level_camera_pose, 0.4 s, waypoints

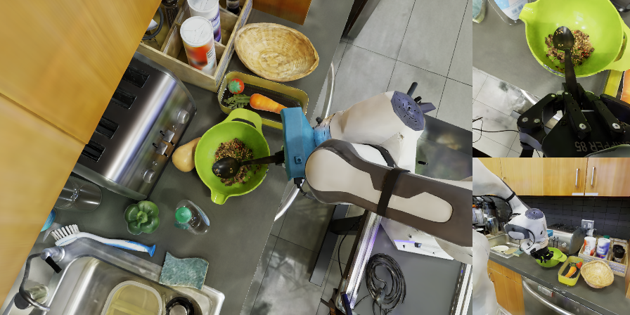R 111 770 173, -44 90 -2, -5 0 100, 18. Camera 871, 0 97 22, 100 0 0
R528692293456590498495500600018

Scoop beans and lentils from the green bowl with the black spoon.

R527689296461592496488499599000
